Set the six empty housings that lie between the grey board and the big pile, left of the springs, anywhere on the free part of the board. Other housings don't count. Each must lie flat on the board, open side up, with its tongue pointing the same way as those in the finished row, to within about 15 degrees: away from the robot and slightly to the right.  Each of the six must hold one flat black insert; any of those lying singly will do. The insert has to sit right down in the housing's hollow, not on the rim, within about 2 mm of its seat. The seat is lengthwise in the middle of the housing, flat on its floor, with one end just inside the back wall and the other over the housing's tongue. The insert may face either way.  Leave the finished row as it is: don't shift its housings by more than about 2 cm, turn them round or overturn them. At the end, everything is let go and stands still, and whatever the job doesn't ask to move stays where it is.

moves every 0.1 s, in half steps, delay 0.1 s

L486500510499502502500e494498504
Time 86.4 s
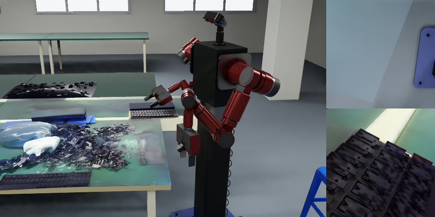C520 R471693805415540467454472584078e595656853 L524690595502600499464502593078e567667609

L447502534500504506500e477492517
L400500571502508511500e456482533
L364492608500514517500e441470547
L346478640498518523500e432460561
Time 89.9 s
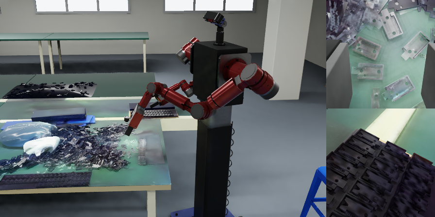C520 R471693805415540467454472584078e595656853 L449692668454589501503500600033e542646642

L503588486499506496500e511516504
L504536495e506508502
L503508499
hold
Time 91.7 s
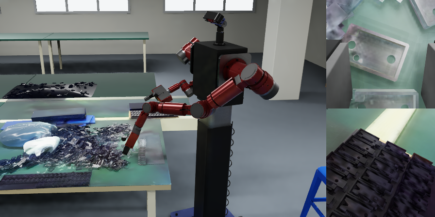C520 R471693805415540467454472584078e595656853 L446715666457590503507500600032e541645642

L498500499500500500495
L500502500500500500495
L500498500500500500495
L500500500500500500495
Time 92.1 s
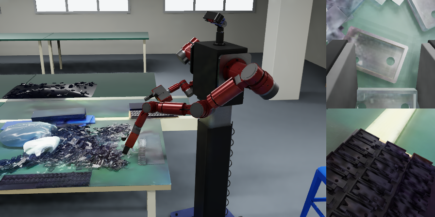C520 R471693805415540467454472584078e595656853 L446714666457590503507500600028e541644642

L500500500500500500495
L500490500500500500508
L500478500
L501474503
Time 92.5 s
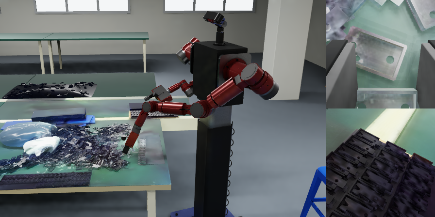C520 R471693805415540467454472584078e595656853 L446713666457590503507500600028e541644642

L504474506
L502486505e498498489
Le496496488
L499500496
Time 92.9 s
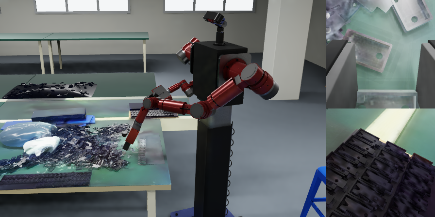C520 R471693805415540467454472584078e595656853 L446709667457590503507500600028e541645641

hold
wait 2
L501500503500502500500e500498500
L505500510499508497500e497498501
L509502522498518495500e497496503
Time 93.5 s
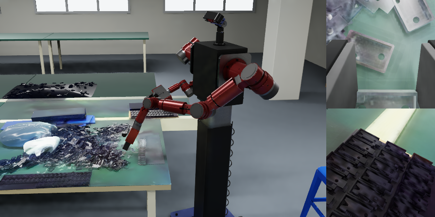C520 R471693805415540467454472584078e595656853 L447709667457590503508500600028e541645640

L513502534499526497500e497496501
L521502543499532497500e500498500
L527506548498538495500e497494503
L529504555498544495500e495488509
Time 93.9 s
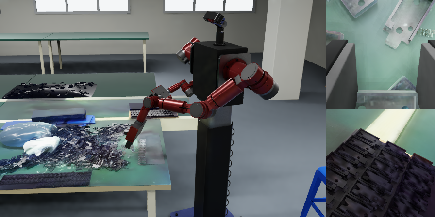C520 R471693805415540467454472584078e595656853 L451710675462592511529501596028e540644640

L533502561498548495500e495488509
L538502565498550495500e495486509
L540500565499552497500e495488509
L545498565501554498500e495490507
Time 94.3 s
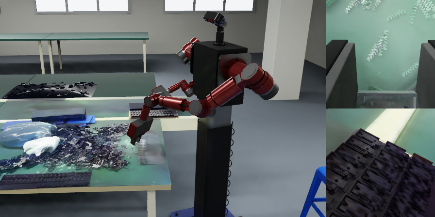C520 R471693805415540467454472584078e595656853 L459711688472593522562501578028e539642642

L547498564503554499500e495490507
L547496559504554501500e495490507
L547496557504552501500e495490507
L547496553504548501500e497490509
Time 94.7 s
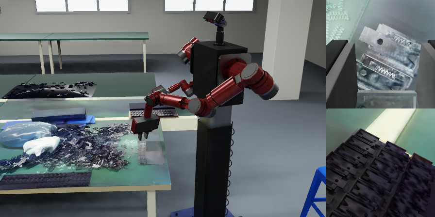C520 R471693805415540467454472584078e595656853 L469711702484593533589499546028e538640643

L545494548506544502500e497492508
L543494541506540502500e498492506
L535496534506534502500e498494506
L529496527506526502500e499494504
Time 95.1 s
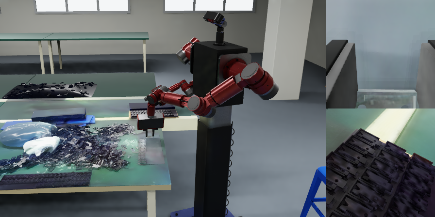C520 R471693805415540467454472584078e595656853 L479710711494591541599499516028e538639644

L522496521504518501500e497496501
L512498508501512503500e499498502
L505498504e499498502
hold
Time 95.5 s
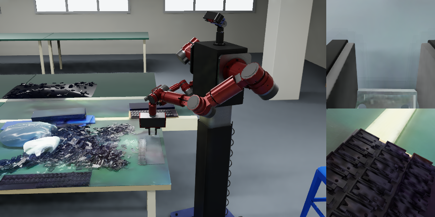C520 R471693805415540467454472584078e595656853 L482709715498590543600500504028e538638644

hold
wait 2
L502508501
L502514501
L504516499
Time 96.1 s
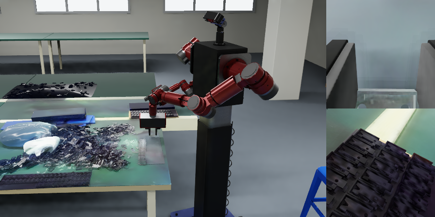C520 R471693805415540467454472584078e595656853 L483710715498590543600500503028e538639645

L504510501e514522515
L502510501e515524522
L506512508
L503510503
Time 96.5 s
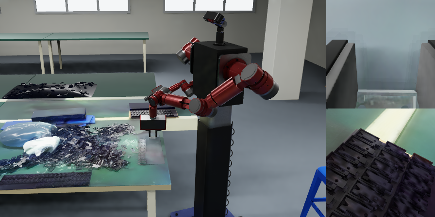C520 R471693805415540467454472584078e595656853 L483713714498590543600501503028e540642647

L500504500500500500514
L500500500500500500506
Le503502510
Le503502510
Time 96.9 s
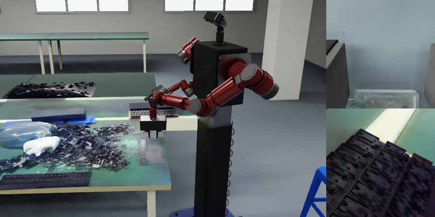C520 R471693805415540467454472584078e595656853 L483713714498590543600501504035e540642647

L502500505
hold
hold
L500490500
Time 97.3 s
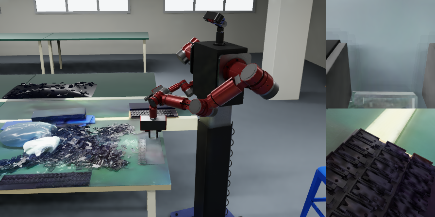C520 R471693805415540467454472584078e595656853 L483713715498590543600500503034e540643647

L500478500
L499474496500500500490
L499474491500500500490
L498486493e505506504
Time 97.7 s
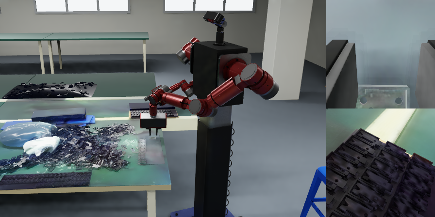C520 R471693805415540467454472584078e595656853 L483709714499590543600500503026e540643647

L499498497e505506510
L502500505
hold
hold
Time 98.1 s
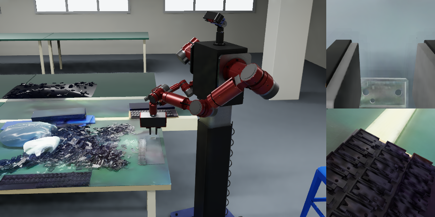C520 R471693805415540467454472584078e595656853 L483708714498590543600500503025e541644645

hold
L465504460504478499500e502510475
L389508358516432502500e511534415
L339500260525402507500e525544371
L371492271518418509500e527532389
L452496391505466504500e513512452
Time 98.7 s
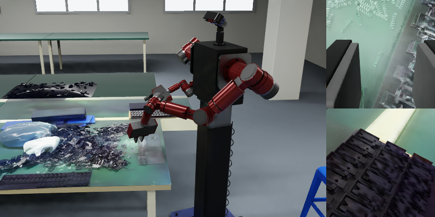C520 R471693805415540467454472584078e595656853 L460707682472583548586499551025e544650631

L492500474499494502500
hold
hold
hold
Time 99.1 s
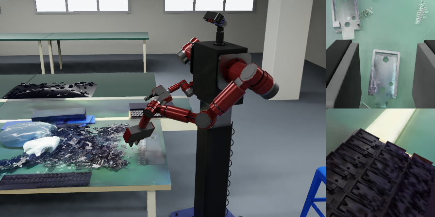C520 R471693805415540467454472584078e595656853 L456707674467582546581500559025e545651625

hold
L496506505499498497500
L492512510495496496500
L491512514493496495500
L493512514493496495500
L493514513495496496500
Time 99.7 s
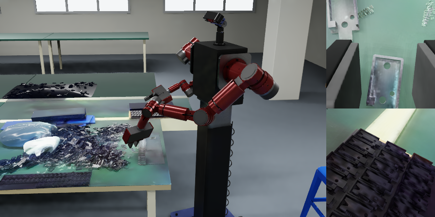C520 R471693805415540467454472584078e595656853 L455710675468585541579500561024e543648629

L494516511495498496500
L495516509
L495516509
L496510505500500500495
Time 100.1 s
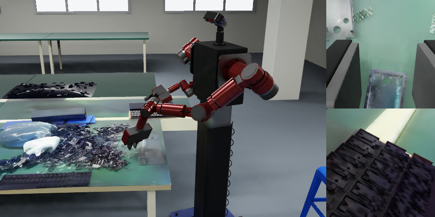C520 R471693805415540467454472584078e595656853 L454714677469587538578500562024e541644633

L499502502500500500495
L500498500500500500491
L500500500500500500491
L500500500500500500491
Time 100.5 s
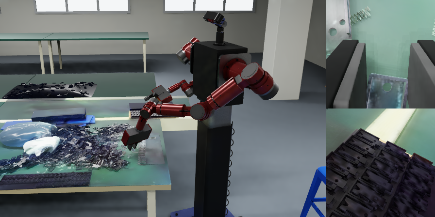C520 R471693805415540467454472584078e595656853 L453715678469587539578500562019e540644634

L500500500500500500495
L500500500500500500495
L500488500500500500495
L500478500500500500506
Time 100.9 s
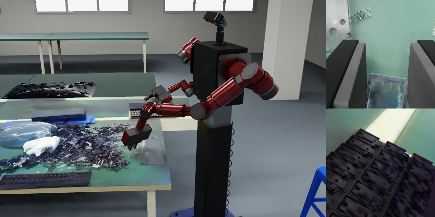C520 R471693805415540467454472584078e595656853 L453714678470587539578500562019e540644634

L501476496
L506476496
L508476494
L506476494
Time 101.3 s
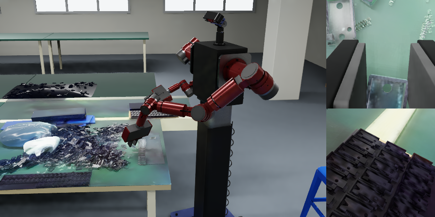C520 R471693805415540467454472584078e595656853 L454709677470587539578500562019e541645632

L506476494
L506476494
L506476494
L506476494
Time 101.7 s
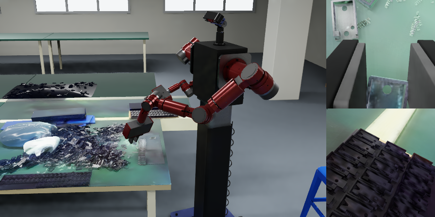C520 R471693805415540467454472584078e595656853 L456703676470587539578500562019e542646629

L506486496
hold
hold
hold
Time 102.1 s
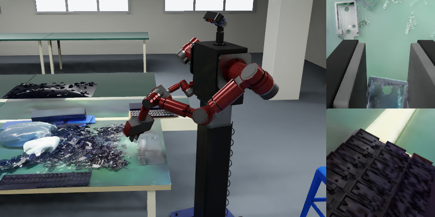C520 R471693805415540467454472584078e595656853 L457701675469587539578500562019e542646628

hold
L515512495493508495500e496494499
L556536475476528483500e488480498
L600548446461550467500e480466497
L623540417454560456500e475454498
L624518398457560453500e478452496
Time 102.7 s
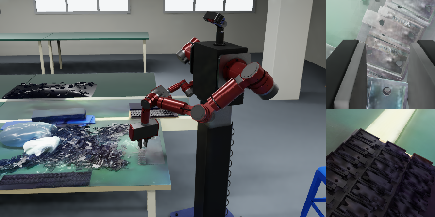C520 R471693805415540467454472584078e595656853 L473709666496597523592494539019e539642627

L603496401467550456500e482458496
L564486434480528472500e489472496
L521490476493510491500e498490495
L502498494
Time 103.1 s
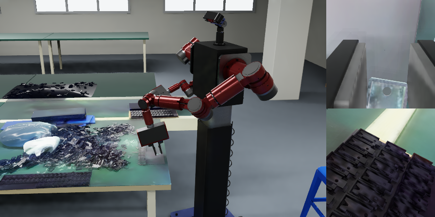C520 R471693805415540467454472584078e595656853 L492709650525597500596475514019e536635627

hold
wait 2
L500500500511536500500
L500500500521572501500
L499500497521580501500
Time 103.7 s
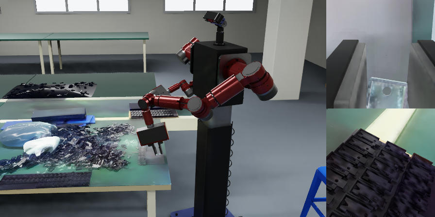C520 R471693805415540467454472584078e595656853 L492709650526597500596475492019e536634627

L499500497521582501500e503508510
L500498500521580501500e505512510
L502502507523578500500
L499502502523582502500
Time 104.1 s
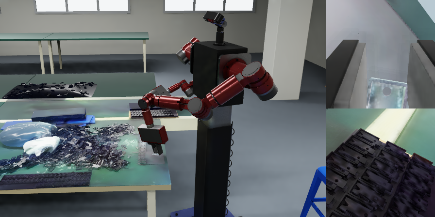C520 R471693805415540467454472584078e595656853 L491709649525597501571482432019e536635627

L500500500521582501500
L501500498521580501500
L500500500521580501500e502506507
L503508499511544500500e505514510
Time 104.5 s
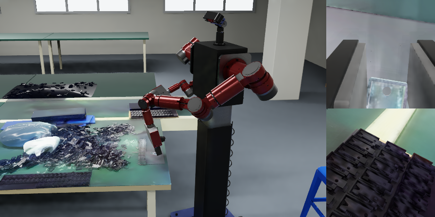C520 R471693805415540467454472584078e595656853 L491709649525597501516497401019e536635627

L504516506503506499500
L506518502
L504516499
L503510499
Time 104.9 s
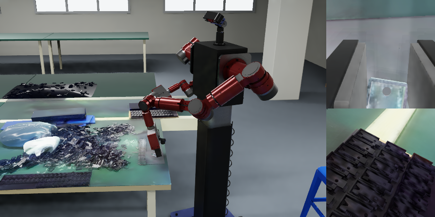C520 R471693805415540467454472584078e595656853 L492712649525597501505500400019e537637628

L502510501
L501512503e506512508
L502510501e505512510
L502506505502500501514
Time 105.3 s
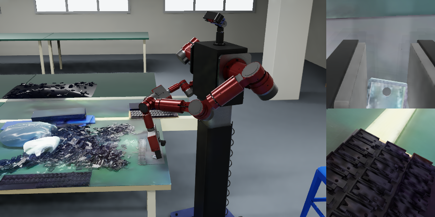C520 R471693805415540467454472584078e595656853 L492714649525597501505499400019e537638629

L501502503502500501506
hold
hold
hold
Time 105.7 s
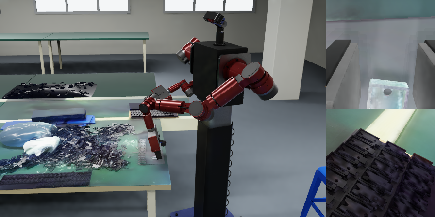C520 R471693805415540467454472584078e595656853 L492714649525597502505500400025e538639629

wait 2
L500490500
L500478500
L496474499
L494474498
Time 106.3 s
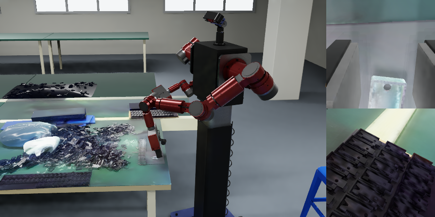C520 R471693805415540467454472584078e595656853 L492711649525597502505500400025e538639628

L496484501
L497496501
hold
hold
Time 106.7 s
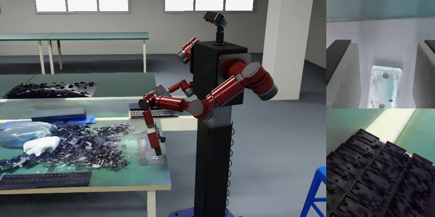C520 R471693805415540467454472584078e595656853 L492709649525597502505500400025e537638628

hold
L498488499
L498478499
L496474501
L492474504
L492474506
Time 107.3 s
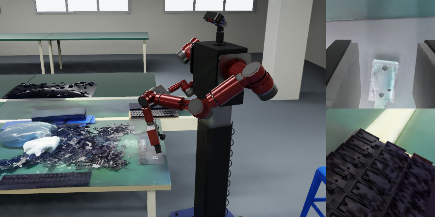C520 R471693805415540467454472584078e595656853 L491704649525597502505500400025e537636628

L492474504
L490474503
L490474505
L490474505
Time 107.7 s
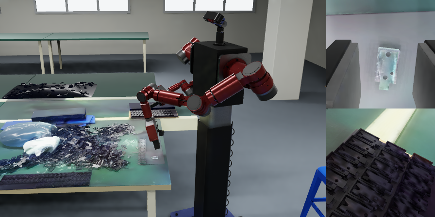C520 R471693805415540467454472584078e595656853 L489699650525597502505500400025e535632629

L492472506
L492472504
L490474503
L495486502487460500500
